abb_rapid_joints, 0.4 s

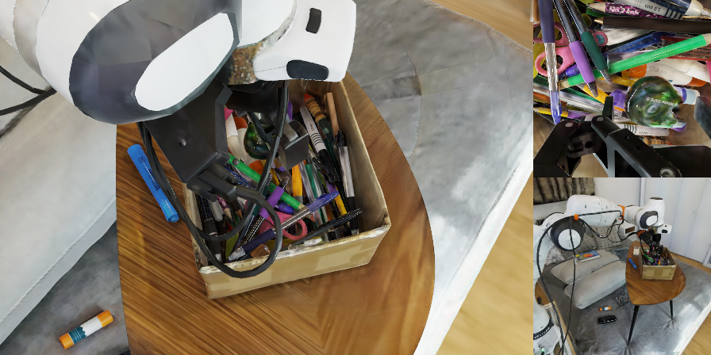R joints -5 32 2 -73 0 113 13, 752 -49 98, 15 -1 -99, 27 96 3, 71. Camera 528 -239 557, 36 29 -89, 65 -76 1
MoveAbsJ [-5.3,31.8,1.7,-73.0,-0.2,113.1,12.8], vmax, fine, tool0;
g_MoveTo 71.2;

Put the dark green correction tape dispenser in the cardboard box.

MoveAbsJ [-5.4,30.5,1.7,-70.5,-0.1,109.4,12.8], vmax, fine, tool0;
g_MoveTo 84.4;
